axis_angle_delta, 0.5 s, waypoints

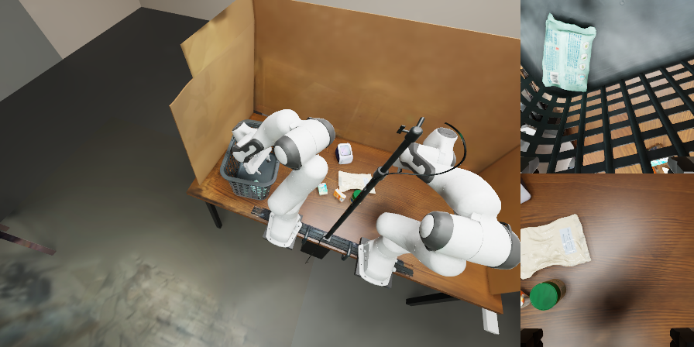R 331 -249 343, 0 -3 -100, 2 -100 3, 78. L 185 455 219, -6 -53 -85, 98 -18 4, 78. Camera -515 193 1300, 50 20 -84, 37 -93 0

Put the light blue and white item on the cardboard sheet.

left position: 0.1 0.5 -6.5; rotation: 0.06 0.33 -0.94 1.6; gripper: 7.8
